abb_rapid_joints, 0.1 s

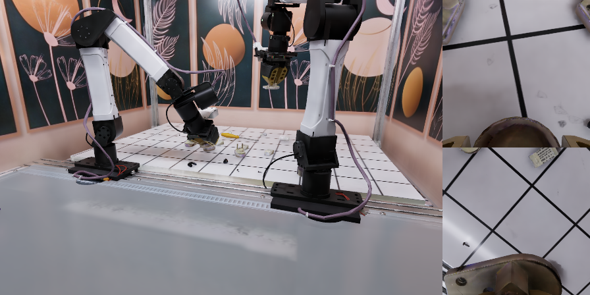R joints 32 87 100 -92 0 -12, 239 -159 267, 16 10 -98, 68 -73 3, 12. L joints -68 86 41 -19 -31 -53, 196 47 64, 62 -15 -77, -17 -98 6, 36. Camera -599 -283 295, 91 32 -28, 33 -94 0
T_ROB_R: MoveAbsJ [32.5,86.9,100.2,-91.7,-0.2,-11.7], vmax, fine, tool0;
T_ROB_R: g_MoveTo 12.5;
T_ROB_L: MoveAbsJ [-68.3,86.3,41.1,-19.1,-31.4,-52.9], vmax, fine, tool0;
T_ROB_L: g_MoveTo 36.3;

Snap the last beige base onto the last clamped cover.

T_ROB_R: MoveAbsJ [32.3,86.4,100.9,-91.8,0.0,-11.7], vmax, fine, tool0;
T_ROB_R: g_MoveTo 0.0;
T_ROB_L: MoveAbsJ [-67.7,95.0,48.1,-5.7,-20.6,-30.8], vmax, fine, tool0;
T_ROB_L: g_MoveTo 0.0;
